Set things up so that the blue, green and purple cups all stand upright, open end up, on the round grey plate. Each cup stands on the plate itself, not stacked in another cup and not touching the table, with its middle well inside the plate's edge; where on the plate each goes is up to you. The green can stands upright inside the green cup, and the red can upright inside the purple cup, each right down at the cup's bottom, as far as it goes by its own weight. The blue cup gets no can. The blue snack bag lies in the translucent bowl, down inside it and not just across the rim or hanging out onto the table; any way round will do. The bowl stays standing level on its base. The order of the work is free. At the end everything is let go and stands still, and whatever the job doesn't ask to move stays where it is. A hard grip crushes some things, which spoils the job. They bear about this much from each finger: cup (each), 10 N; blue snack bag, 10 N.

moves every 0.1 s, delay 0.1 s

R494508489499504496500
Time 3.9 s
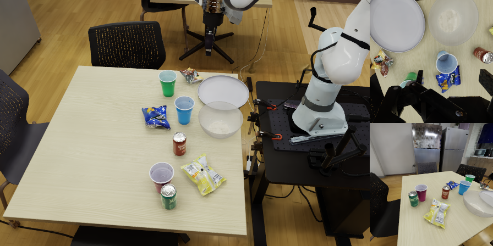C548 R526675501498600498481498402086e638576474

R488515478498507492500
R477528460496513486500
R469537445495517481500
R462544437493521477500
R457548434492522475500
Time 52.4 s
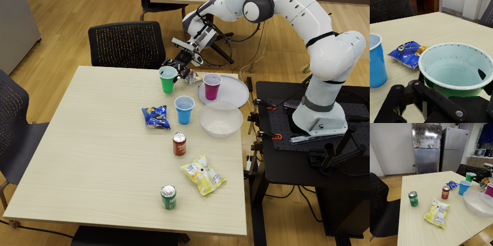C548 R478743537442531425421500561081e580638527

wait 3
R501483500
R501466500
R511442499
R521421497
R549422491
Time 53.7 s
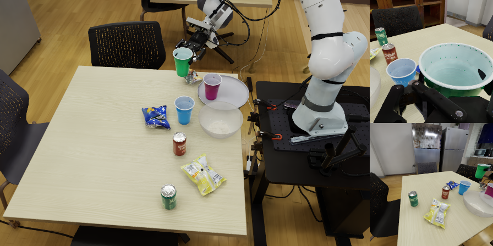C548 R504714537444530423420502560081e595609522

R606466473502503501500
R603464474502503501500
R600464475503503502500
R599464475503502502500
R589488477503502503500
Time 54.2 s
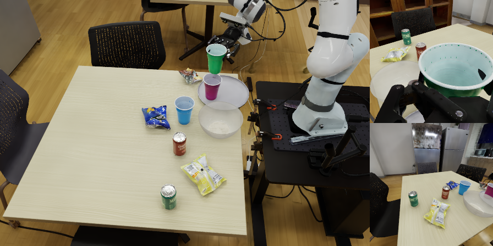C548 R541705532444530423420504559081e609594516

R579512479503503503500
R551546482503503503500
R527572486502502503500
R509586491503501502500
R499592496503500502500
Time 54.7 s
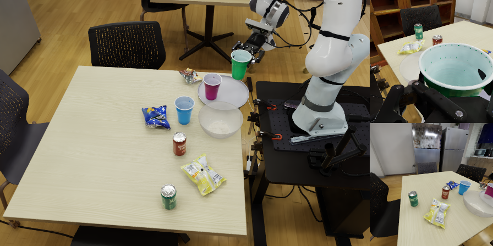C548 R563718526443530424421503561081e614594518

R495578501503501502500
R493563506503501502500
R493539509504501501500
R494521511504502501500
R494509511505502501500
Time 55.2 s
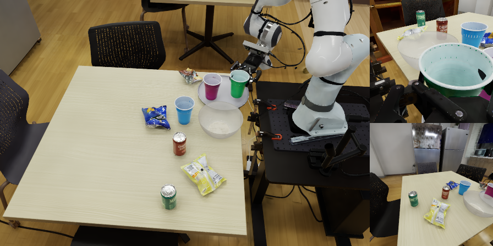C548 R563739524444528422420504560081e607608530

R495504510505503501500
R495503508505503501500
R496503506504503501500
R497502504504502501500
R499501502503501501500
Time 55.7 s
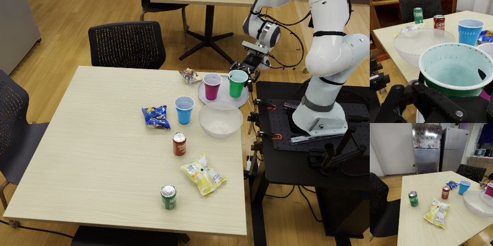C548 R561740526442529424421501561081e607609531

hold
hold
R500498498
R501498497
R501498497
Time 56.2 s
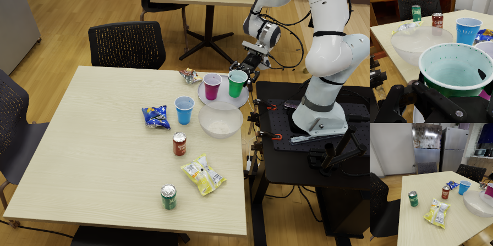C548 R561740527442530425421500561081e607609530

R500498498
R500498499
hold
hold
hold
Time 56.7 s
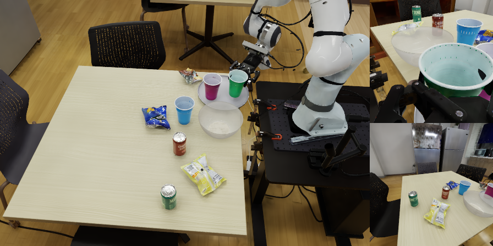C548 R561739526441530425421499561081e607609530

hold
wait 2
R498514500
R495527501501501501500
R495532501
R497534500
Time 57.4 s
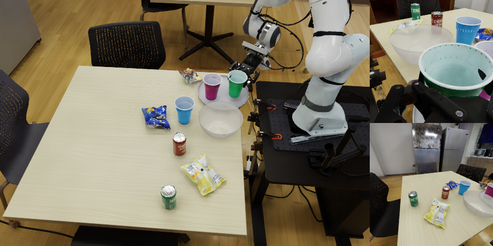C548 R561742526441532426422499562081e606610531

R500532502498499501505
R501530505498499502505
R509524513497498501500
R516519520496497501500
R521509526497498501500
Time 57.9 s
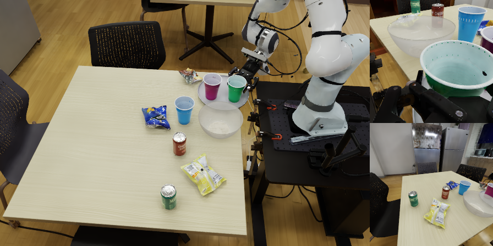C548 R562750527441532426421500562086e605615534

R524500530498499501500
R523475529
R521453525497499501500
R510430518496497501500
R500414512497496500500
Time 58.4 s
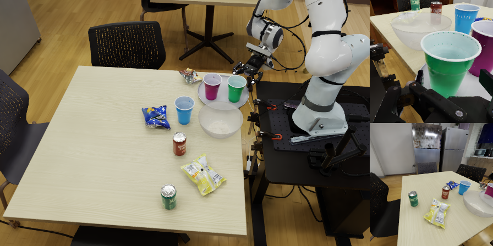C548 R568744536441532426422498562086e607613533

R471431492497489500500
R447453472498482499500
R428478455497476498500
R418495447497472497500
R417505450498472496500
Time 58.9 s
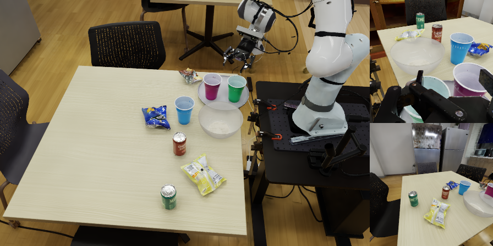C548 R548724529454531417412497547086e604604524

R418509459499473496500
R419512466499474497500
R419514470498474497500
R422518472498474497500
R425520473497475497500
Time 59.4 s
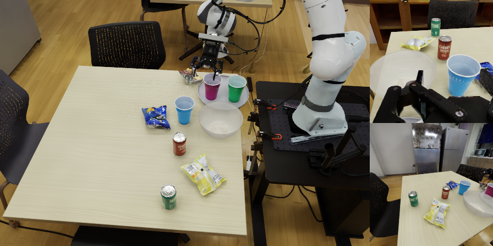C548 R516723511482533407402497518086e588612519

R447531483496478497500
R468542493496482497500
R488538504496488497500
R500529510496492497500
R504517511496495497500
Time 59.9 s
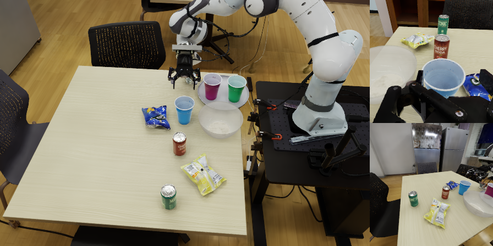C548 R500732503499534406400497500086e576628518

R506508510496496497500
R506504508497497497500
R507503507497497497500
R506504505497498497500
R503504504498498498500
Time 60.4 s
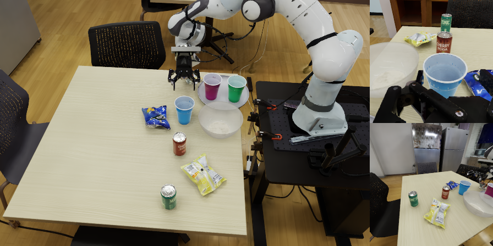C548 R501733505503532405400499497086e575633520

R500502502
hold
R498498499
R499497498
R500498499
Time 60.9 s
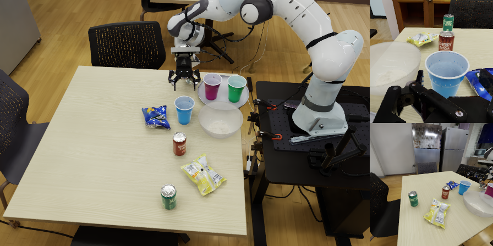C548 R501734506504530405400500496086e574636521

R501499499
R502499499
R502499499
R502499499
hold
hold
R502499499
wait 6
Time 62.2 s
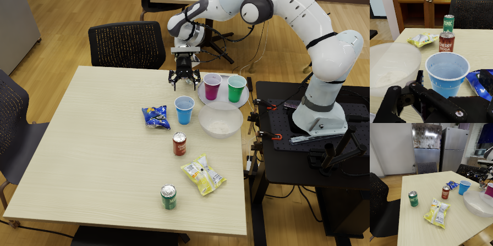C548 R502734505504530405400501496086e574636521

hold
R499502501
R499502501
R499502501
R495518498501501502500
R492534494
R492543488
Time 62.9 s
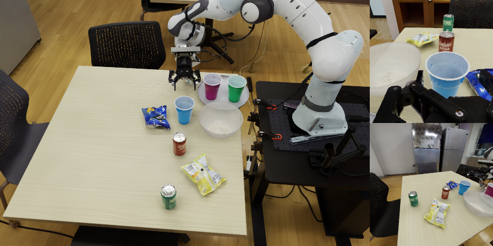C548 R501735506503532405400500497086e574636521

R493549482
R494547476
R495541474498501502500
R494531474
R494522474
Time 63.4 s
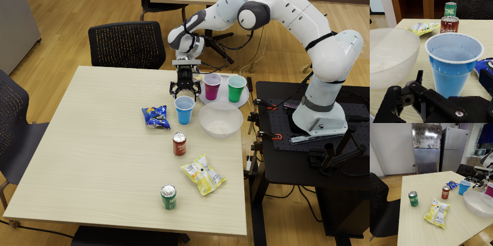C548 R503750499504532405400500496086e572642520

R494513475
R494507476500501501500
R494501478
R495496480
R497487487499501500500
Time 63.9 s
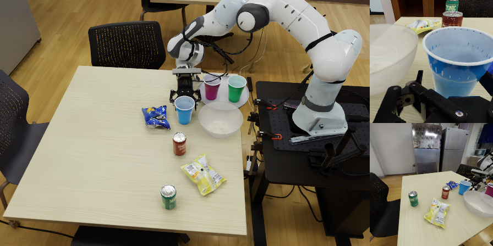C548 R503753491504532405400501496086e571642518

R499480493
R497485497
R496491499499501501500
R495496499498501501495
R496499499498501500495
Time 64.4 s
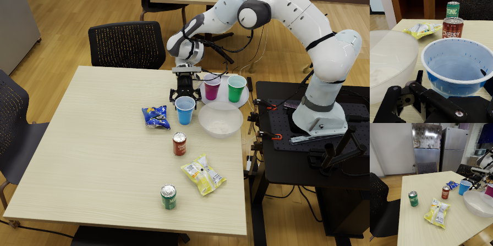C548 R503750490504532405400500496085e571638517

R496500498
R496500498
R496500498
R496500498
R496500498
R497500499
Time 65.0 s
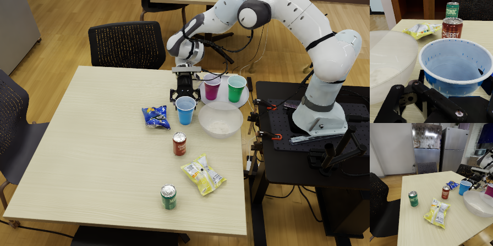C548 R502749490504532405400500496081e571638517

R498500499
hold
R500491499
R501481499499501499500
R499471501
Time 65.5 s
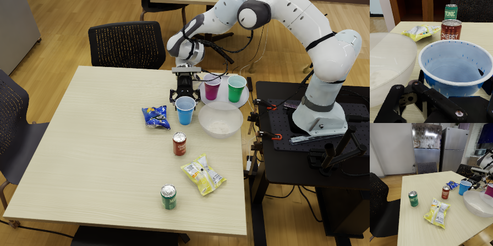C548 R502749489503530405400500497081e571637517

R499462503501502500500
R503441506502504500500
R508424507502506500500
R523417521502508499500
R537416534502509499500
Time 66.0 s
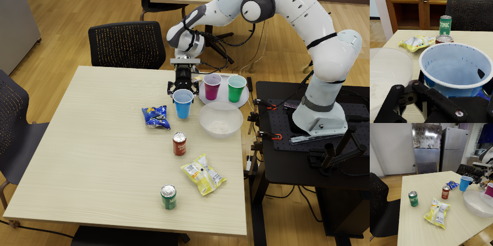C548 R500732492499529404400499501081e575627517

R553430548501511498500
R562443556501512498500
R566455560500512499500
R567461559500510499500
R566464558501509500500
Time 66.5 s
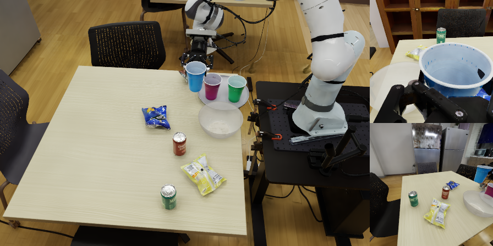C548 R517711514486529405401501515081e589610519

R564465557502508500500
R562465557502507501500
R562464558503507501500
R561472559502507501500
R560480562503506500500
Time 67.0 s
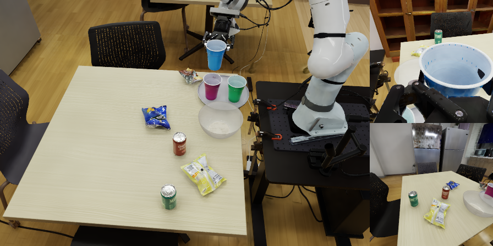C548 R540700538473529408404501528081e601605523

R547515548502503500500
R533548534
R517577517
R506597507501496500500
R501600504501496500500
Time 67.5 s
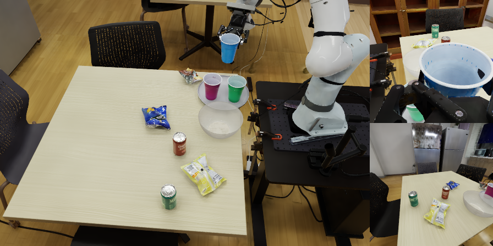C548 R552712551468529410406500534081e605611531

R499593504502496500500
R498571506503497500500
R497553508503497500500
R496531510504498501500
R496516510504499501500
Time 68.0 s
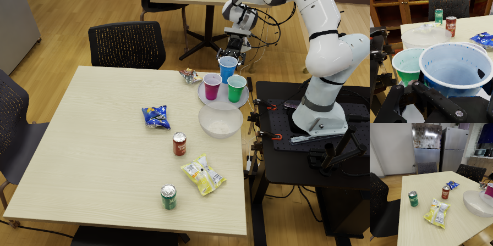C548 R553738549470528409405502532081e600628538

R496507510504499501500
R497504508504499501500
R498504507503499501500
R498504505503499501500
R499504504
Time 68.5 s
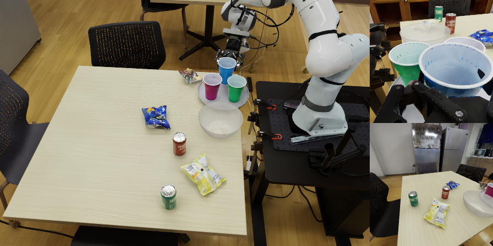C548 R552739551470529409405501531081e600630539

R501504502
R502503501
R503502500
R502501500
hold
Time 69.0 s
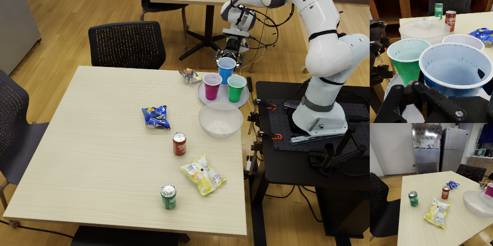C548 R552740552471531409405500531081e600631540

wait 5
R498511502
R496523505500501501500
R497528505
R498529503
R499526503499501501505
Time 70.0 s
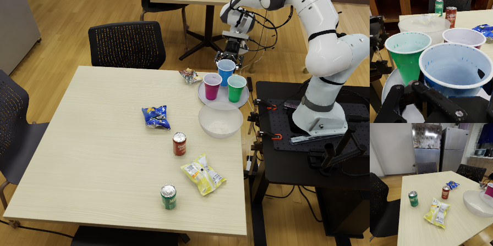C548 R552746552471531409405499530081e600634541

R499522504499501501505
R503516512499500500500
R508511519498499499500
R509502526499500499500
R509492530499501500500
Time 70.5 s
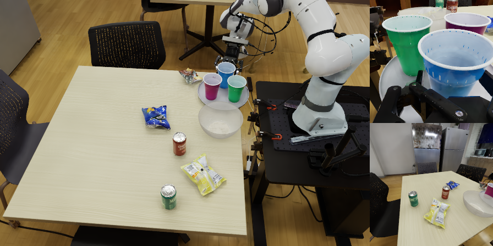C548 R554753556471532410405499530086e601641543

R509469529
R508448527
R504428516499500497500
R500414505501499496500
R486430472508499494500
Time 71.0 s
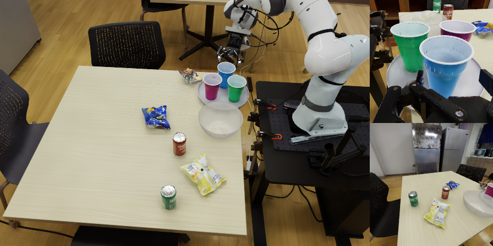C548 R555739566470532410405497531086e603636542

R474452439514500492500
R466476411520500490500
R464490393523500488500
R469495384523502488500
R476497380522504488500
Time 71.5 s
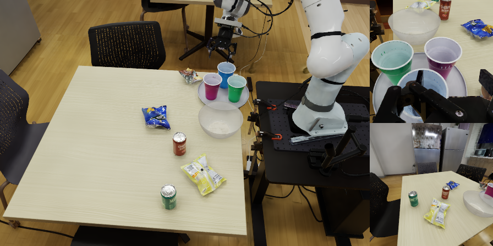C548 R537729549476557421404496526086e598611525

R483499382521506489500
R484498390522506491500
R480494399524506492500
R477492406525506492500
R475491409525505492500
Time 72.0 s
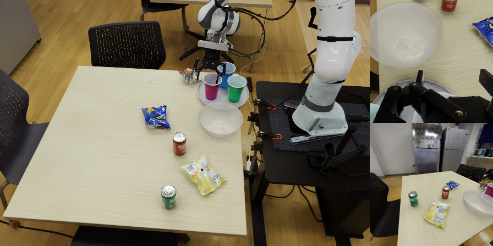C548 R523733510484580442404500526086e595592498

R473492411525505493500
R473494413524505493500
R473496416525504492500
R472498419524504492500
R470499421524504493500
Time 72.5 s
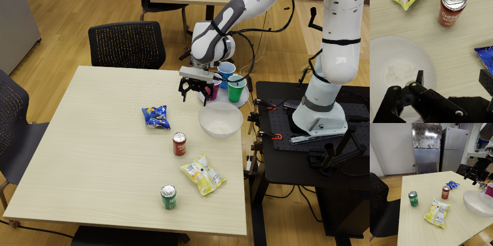C548 R509732475492595471404500527086e594587478

R469501428522504494500
R467504436521505494500
R471507453517505495500
R477508467514505494500
R486508487509504495500
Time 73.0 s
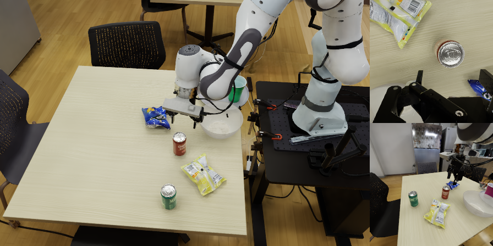C548 R499731448496600495404498527086e590590464

R492505501505504496500
R498503508503504496500
R502501510502503496500
R504500507502503496500
R505500504501502497500
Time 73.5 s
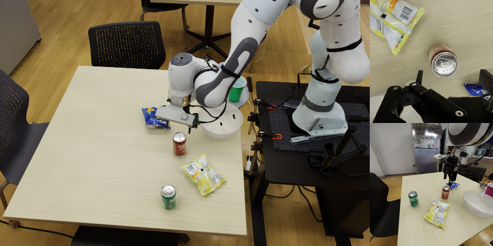C548 R496733447498600499404498529086e587593460

R504500502501502498500
R503500501
R502500500
hold
hold
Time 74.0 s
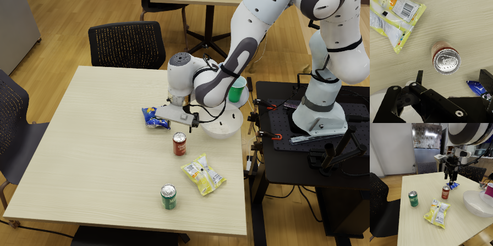C548 R497733448500600500405500531086e586593459

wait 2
R497514496
R493528493498500500500
R492536492
R491540492
R491538494498500502500
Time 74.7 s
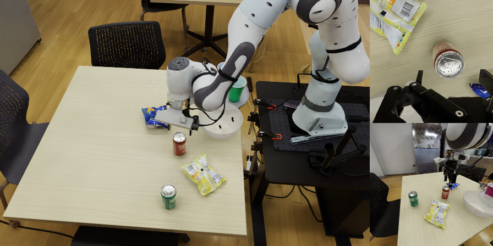C548 R497740447502600500405502531086e583596458

R492534495497500503500
R495521498498500503500
R499509500499499502500
R499502500499499502461
R497498499499499502461
